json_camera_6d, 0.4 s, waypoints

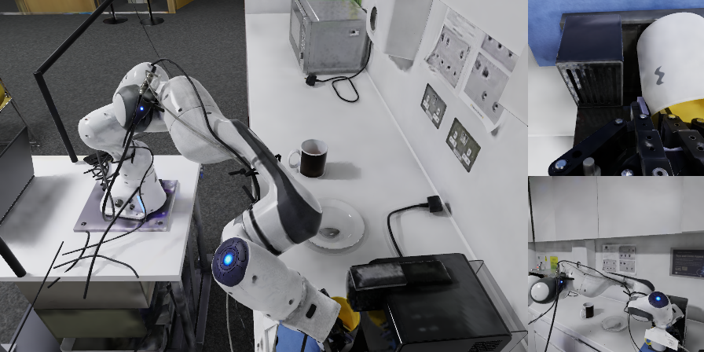R 159 311 726, 61 56 56, -6 -67 74, 9. Camera 819, 0 -75 -66
{"arm": {"position": [0.159, 0.311, 0.726], "rotation": [-0.791, 0.485, 0.373, -0.060, -0.668, 0.741], "gripper": 0.009}}

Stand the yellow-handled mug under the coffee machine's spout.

{"arm": {"position": [0.158, 0.311, 0.728], "rotation": [-0.794, 0.479, 0.374, -0.060, -0.674, 0.736], "gripper": 0.034}}
